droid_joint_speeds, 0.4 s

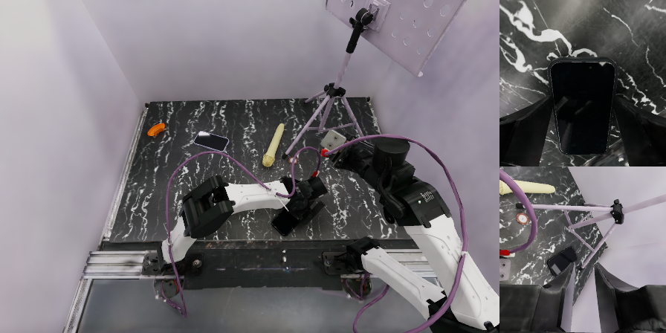R joints 24 45 60 -35 3 -50, 265 -228 317, 88 32 -35, 47 -48 74, 25. L joints -69 123 91 -35 -8 -20, 181 -130 19, 27 -32 -91, -73 -68 2, 75. Camera -122 23 851, 51 2 -86, 0 -100 -2

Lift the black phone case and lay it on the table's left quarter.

[0.00, 0.00, 0.00, 0.00, 0.00, 0.00, 0.73, 0.24, -0.25, -0.14, -0.09, 0.04, -0.02, 0.62]
